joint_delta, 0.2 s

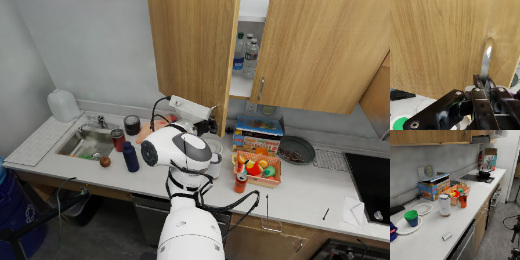R joints 11 -42 4 -143 -72 147 -95, 508 64 588, 89 -32 -32, -34 -94 0, 9. Camera -143 -23 1122, 72 16 -67, 22 -98 0

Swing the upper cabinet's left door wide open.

R538450547471547453491492
